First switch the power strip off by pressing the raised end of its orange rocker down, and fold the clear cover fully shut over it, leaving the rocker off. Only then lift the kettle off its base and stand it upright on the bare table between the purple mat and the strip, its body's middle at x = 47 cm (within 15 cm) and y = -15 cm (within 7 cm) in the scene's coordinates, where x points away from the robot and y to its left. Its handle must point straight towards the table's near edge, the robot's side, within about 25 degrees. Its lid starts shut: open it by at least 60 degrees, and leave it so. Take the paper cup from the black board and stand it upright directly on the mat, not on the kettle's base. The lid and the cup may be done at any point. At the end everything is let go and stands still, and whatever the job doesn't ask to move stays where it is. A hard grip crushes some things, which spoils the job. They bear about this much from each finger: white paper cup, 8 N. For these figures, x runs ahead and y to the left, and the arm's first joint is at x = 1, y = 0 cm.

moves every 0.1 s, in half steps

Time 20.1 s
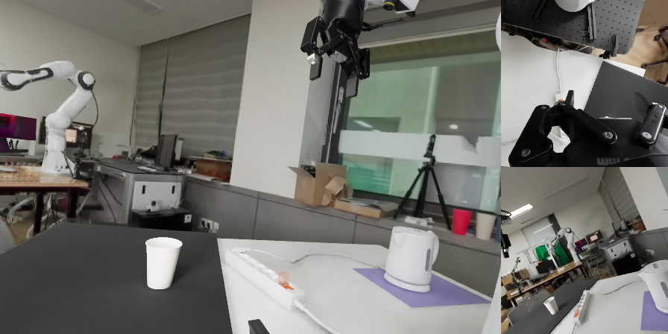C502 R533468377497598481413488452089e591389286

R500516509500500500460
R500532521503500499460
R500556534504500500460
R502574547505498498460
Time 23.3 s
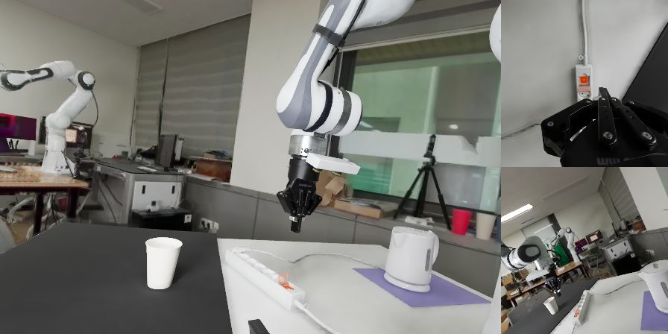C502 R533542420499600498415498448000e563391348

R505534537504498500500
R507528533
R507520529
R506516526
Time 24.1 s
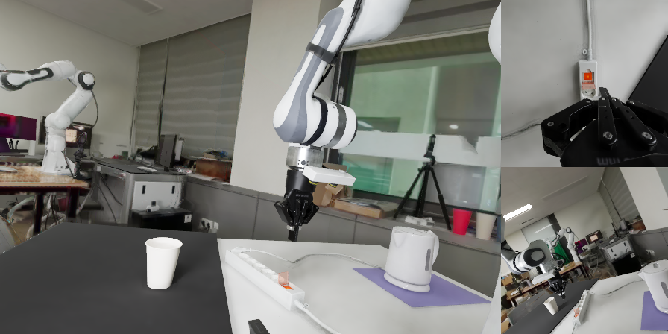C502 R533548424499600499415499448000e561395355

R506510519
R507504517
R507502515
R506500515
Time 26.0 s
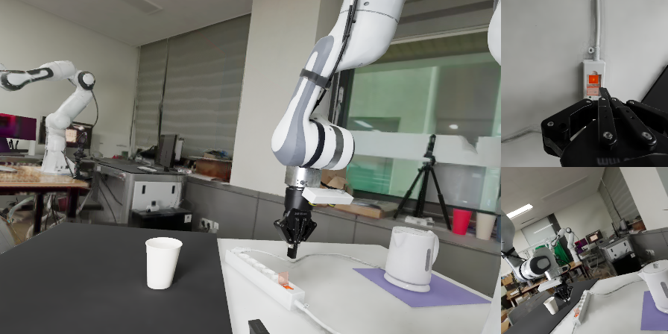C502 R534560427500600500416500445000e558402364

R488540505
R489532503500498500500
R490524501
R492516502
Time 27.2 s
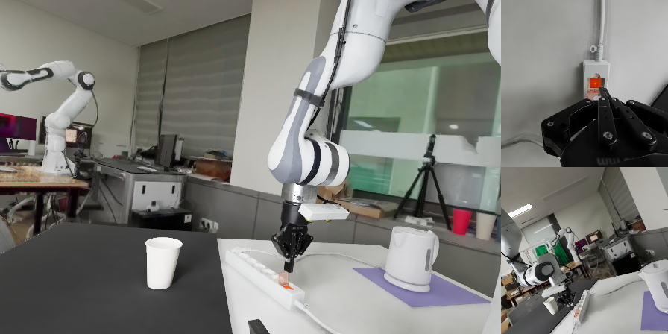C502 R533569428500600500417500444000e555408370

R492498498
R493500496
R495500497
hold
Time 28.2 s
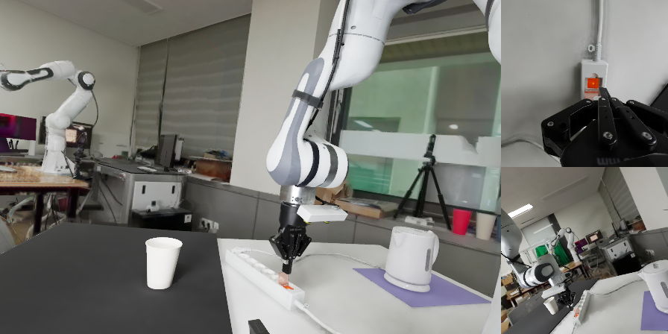C502 R532570427500600500418500443000e555409371

R504538502
R503536504
R502534505
R502526505
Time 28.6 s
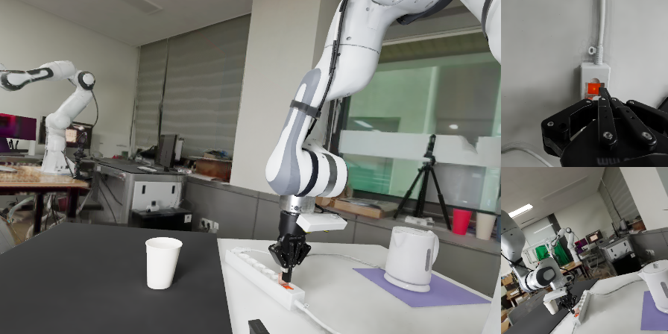C502 R533575427501600500418501443000e554413373

R502522505
R502520505
R502514505
R503514504
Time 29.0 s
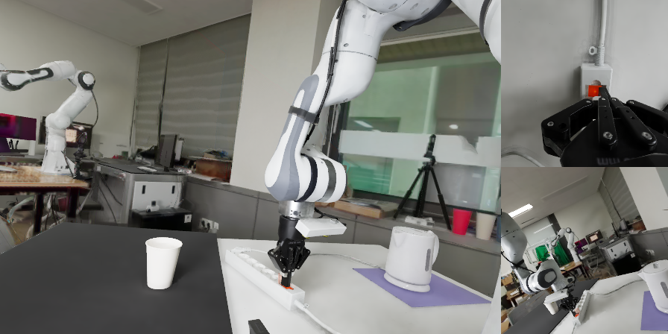C502 R533578427501600500418501443000e553415375

R503516504
R503516504
R503516504
R502514501
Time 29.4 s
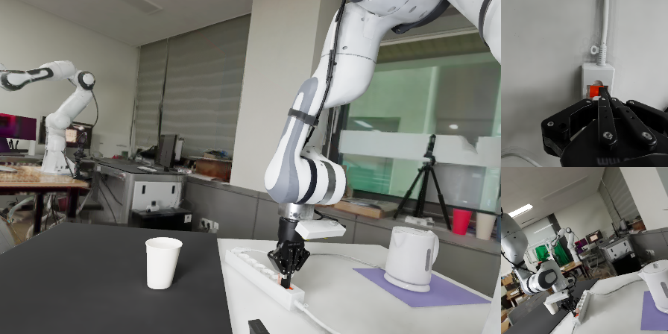C502 R533579427500600501418501443000e553416376

R502514501
R502512501
R502510501
R502510501
R502510501
R502510501
R502510501
R502510501
R502510501
R502510501
R502510501
R502510501
R502510501
R502510501
R503494499
R503478499
R503458499
R504438497
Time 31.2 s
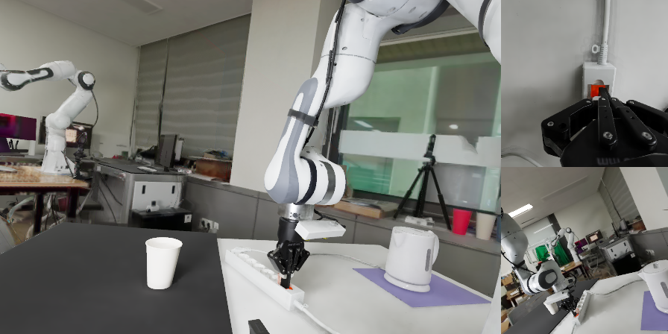C502 R532579428500600501418501443000e553416375

R504422502
R504414502
R497428514
R490444526
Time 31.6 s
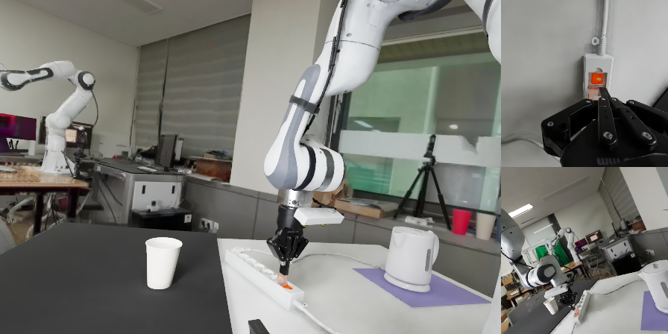C502 R531571431500600502418501443000e554412372

R483464539
R483480543
R486488534
R493506521
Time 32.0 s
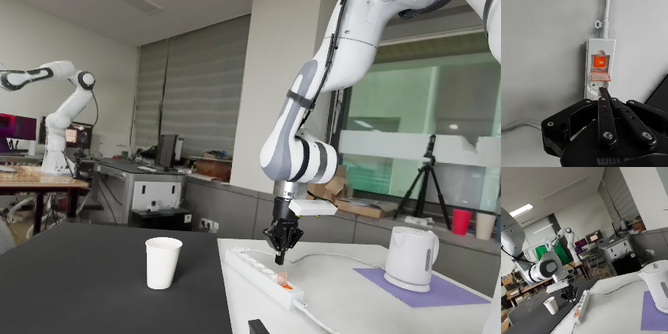C502 R528568437499600502418501443000e554411372

R498518508
R502524501
R502524501
R501514503
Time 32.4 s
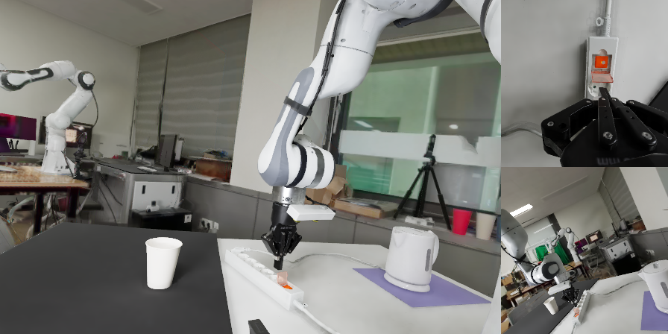C502 R528572437500600500418500443000e553414374

R501510503
R501508503
R501510503
R501512503
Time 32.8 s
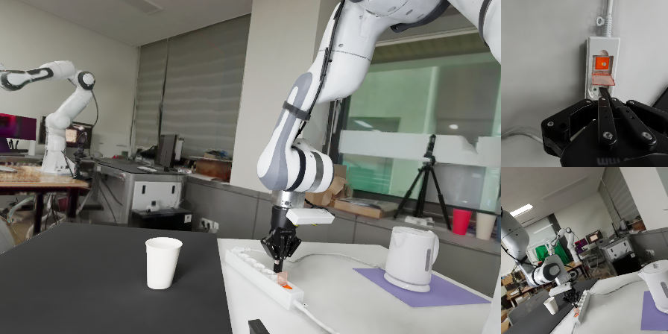C502 R528575437500600500418500443000e553416376

R501508503
hold
R501496503
R500492504
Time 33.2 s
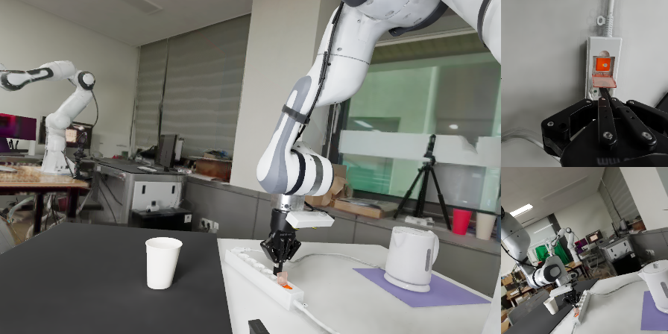C502 R528576437500600500418500443000e552417376

R501492503
R502492501
R503494499
R503494499
R501494498
R501494498
R501494498
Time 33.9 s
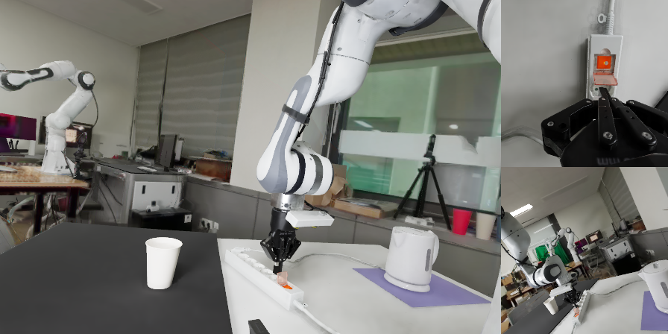C502 R528576438500600501417500444000e552417376

R500496496
R501496494
R501498494
R501498494
R508500481
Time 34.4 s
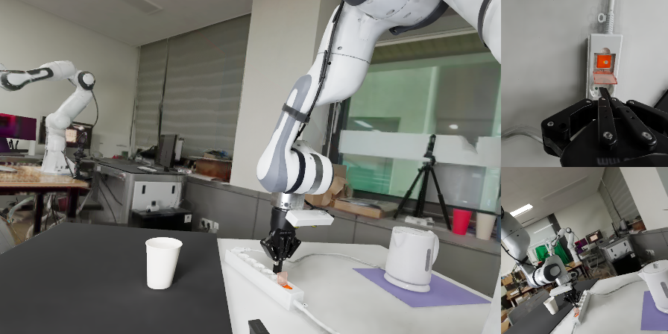C502 R528575438500600501417500444000e553417376

R514500474
R519500469
R519502469
R519504474
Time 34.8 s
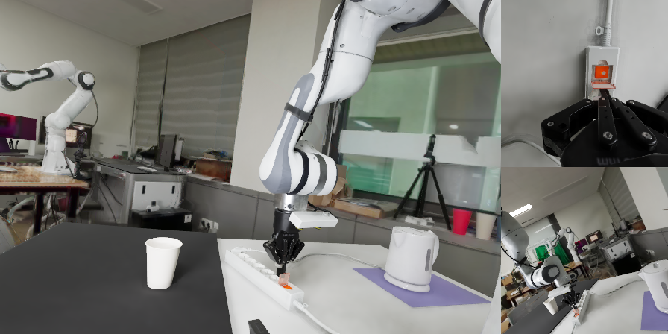C502 R530576433501600499417500444000e553416375

R518508476
R513506484
R510508490
R508508493
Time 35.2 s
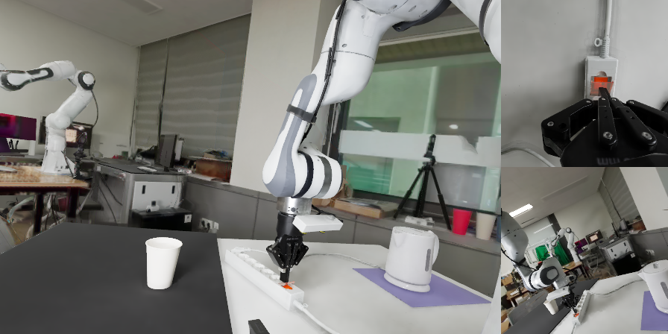C502 R532577430501600499417501444000e553415375

R506508497
R505510498
R504514500
R504516502
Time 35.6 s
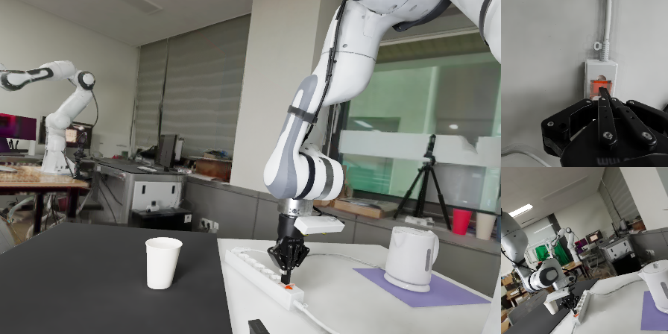C502 R533577429501600499417501444000e553415375

R503520504
R502518505
R501518507
R501516507
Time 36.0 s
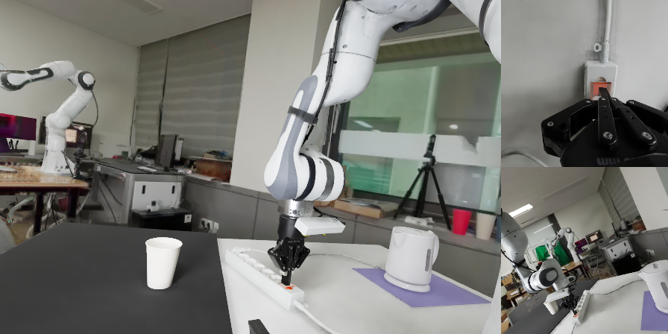C502 R533578429501600499417501444000e553416375

R501516507
R501516507
R501516507
R501514507
R501510507
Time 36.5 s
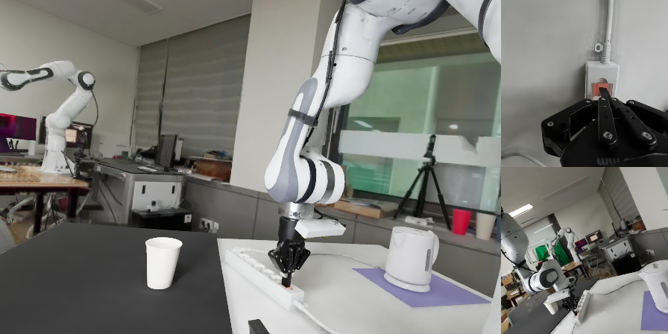C502 R533579429501600500417501444000e553416376

R499506506
R497506505
R497506505
R497506505
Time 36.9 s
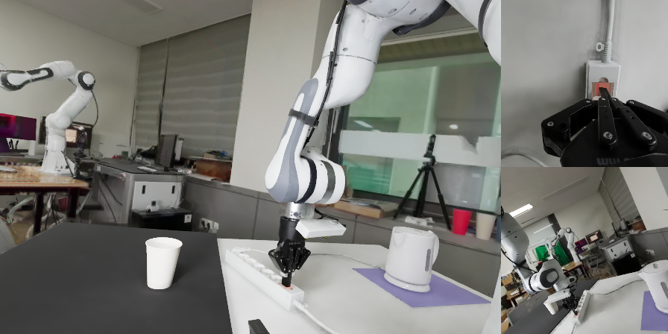C502 R533579429500600500417501444000e553416376

R498506504
R497506501
R497506501
R497506501
R497506501
R497506501
R497506501
R497506501
R497486501
R497466501
R505422503499498502500
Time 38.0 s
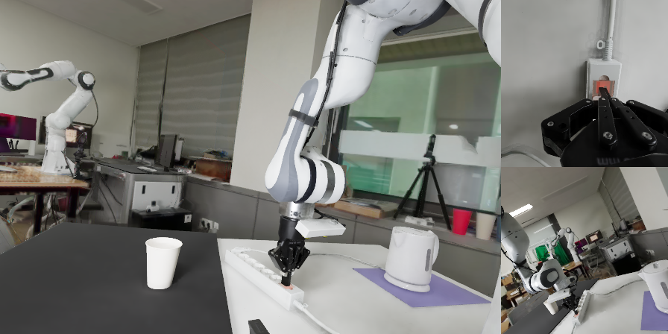C502 R533578430500600501417501444000e554415376

R513380505497496501500
R545354513497484501540
R573342517496472498540
R603352520496462498540
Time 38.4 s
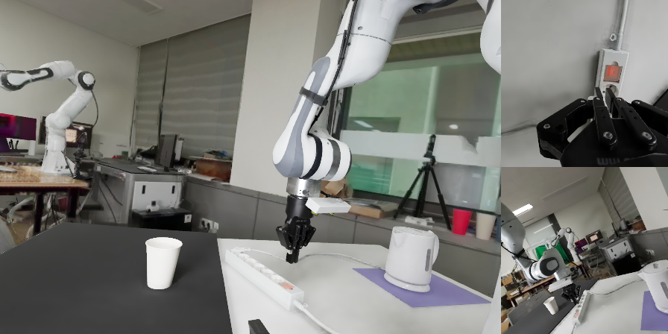C502 R539563437499600502422500437017e561407371

R620368522496456498540
R624384524496452498540
R623392526497450496540
R604408523497454496531
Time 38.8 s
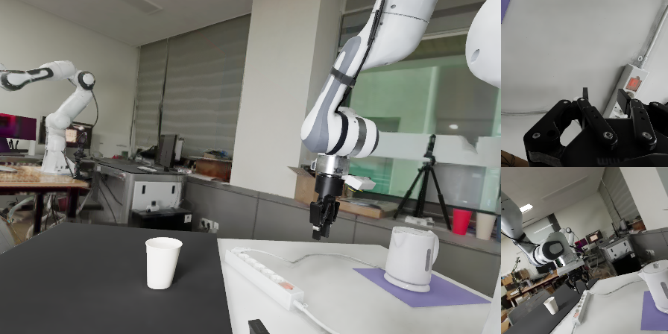C502 R558548445499600502439501421053e572400365

R586420522496458498522
R574430520495462497513
R549446511495472497500
R550450513496474498500
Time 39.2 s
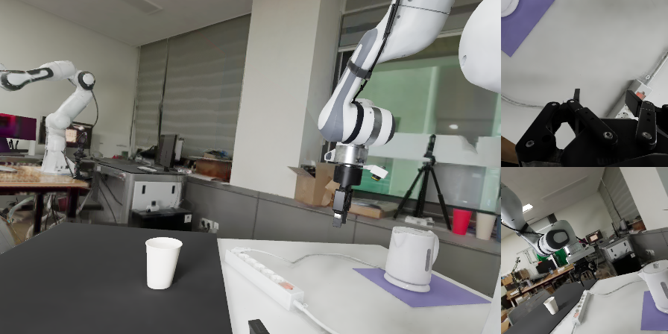C502 R570541451499600501453501411071e577398362

R555452516496474498500
R568450521496472498500
R556454515496478498500
R558458518496476498500
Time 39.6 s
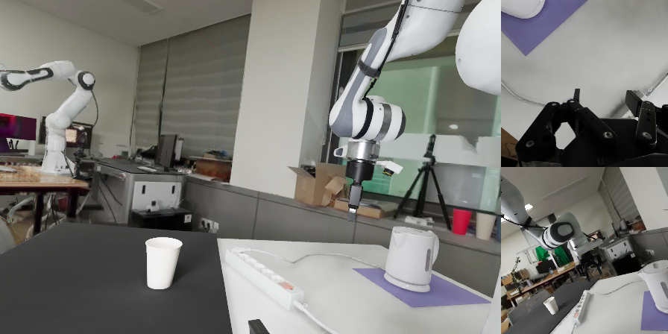C502 R580537455498600502465501406071e581398362

R561462522496474498500
R567462528496472498500
R554470523495478497500
R559476525495478497500
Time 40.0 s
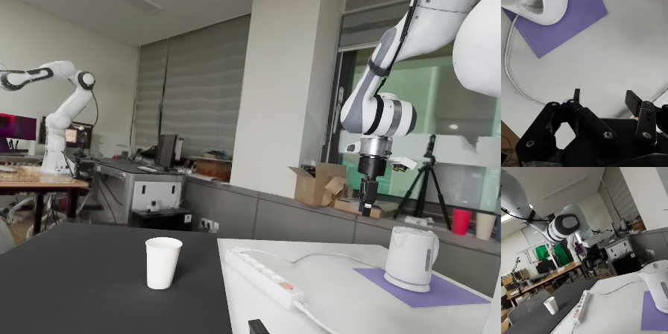C502 R591533460499600502476501403071e584398363

R562480529495476497500
R570480534496472498500
R558482527496478498500
R562486529496478498500
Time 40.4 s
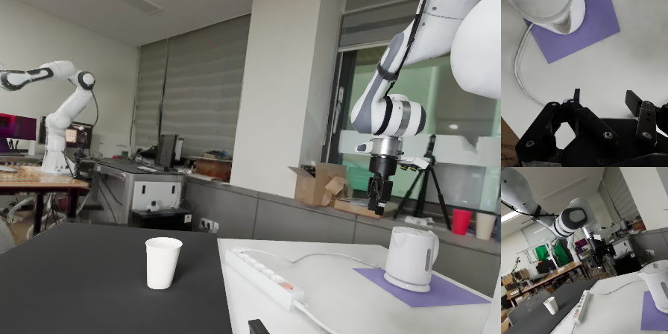C502 R601531465499600502488502401071e588401365

R562488532495478497500
R570488538495474497500
R556488531495480497500
R560492533495480497500
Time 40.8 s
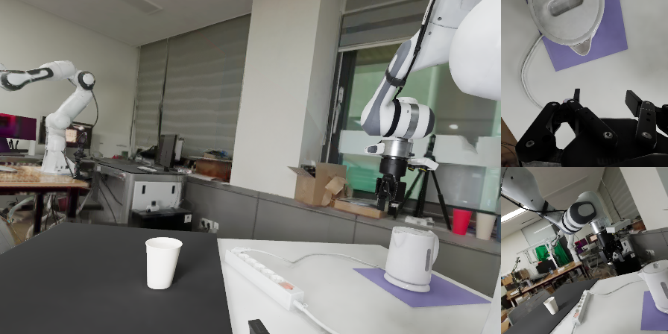C502 R612531470499600502498502400071e592404369

R563494535495478497500
R571494541496476498500
R557494533496480500500
R560494535496480500500
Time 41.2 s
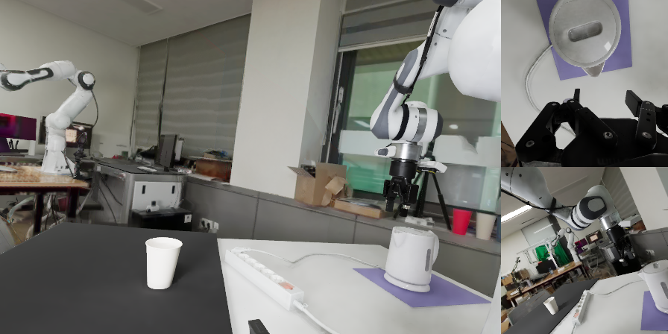C502 R623532475499600502509502400071e597409373

R561494538496478500500
R567492544496476498500
R553492536496482498500
R557494538496480498500
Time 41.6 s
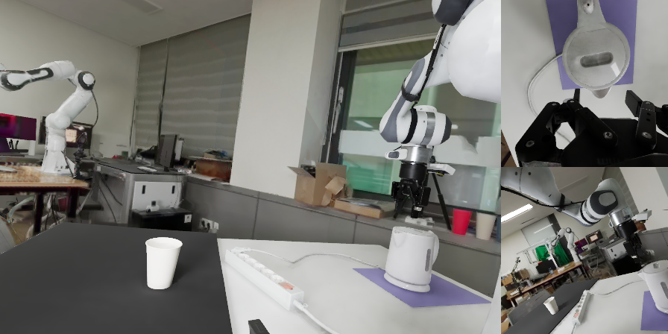C502 R633533480499600502519502402071e602415376

R559494542494478499500
R563492543494478499500
R551492539496482500500
R545492538496484498500
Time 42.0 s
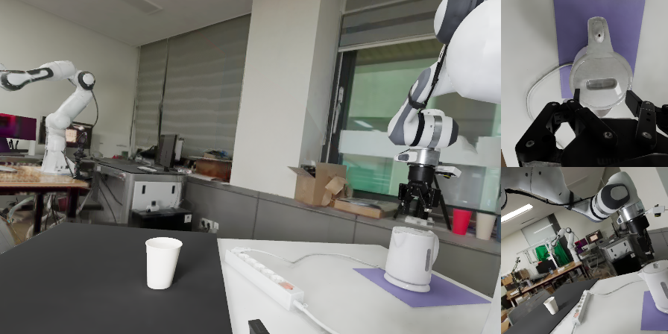C502 R644534485499600501528501404071e606423380

R536492534496484498500
R529490530496486498500
R524488527496488500500
R520486522496490500500
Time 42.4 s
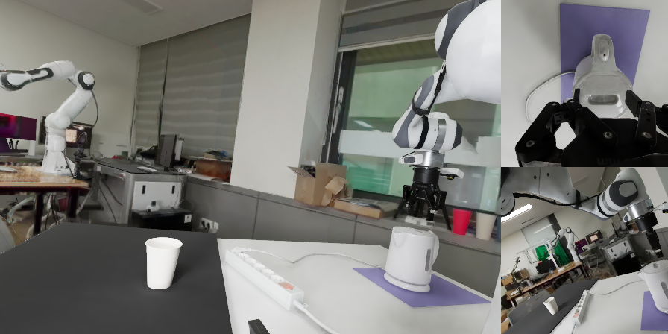C502 R650534489499600501534501406071e609429382

R511486517496492500500
R507486515496492498500
R504486514496494498500
R504484514496494498500
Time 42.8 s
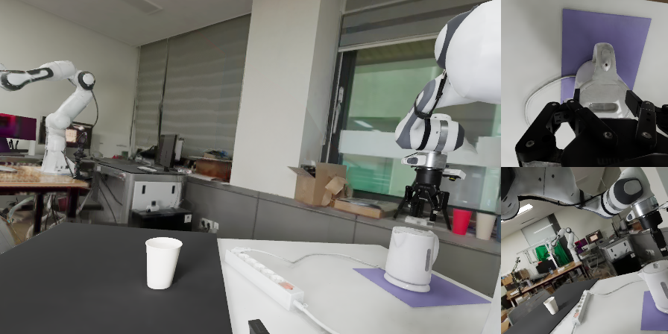C502 R653535491499600501537501407071e610433383

R504484514496494500500
R503484511496494500500
R500484509
R494484506
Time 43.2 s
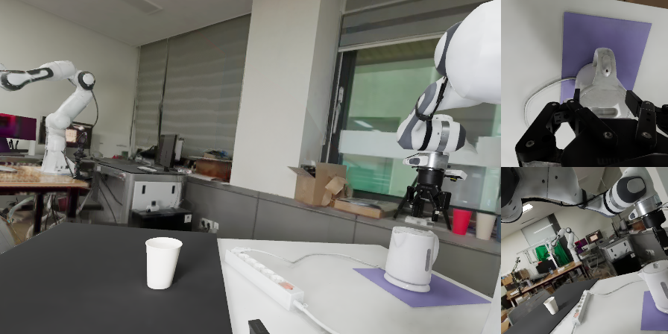C502 R655535492499600501538501408071e611436384

R488482505
R486482504
R486480501
R487482500
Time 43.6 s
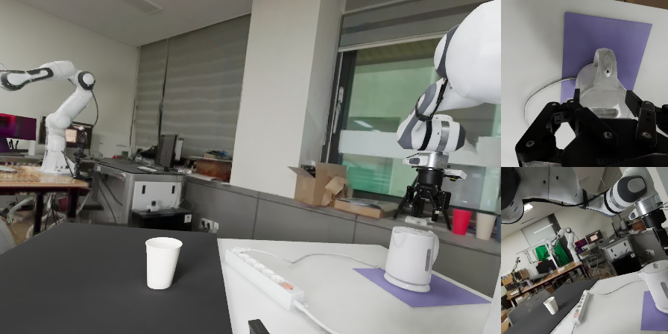C502 R655535492499600500539501408071e611437385

R488484500
R491488500
R494492499
R496496498
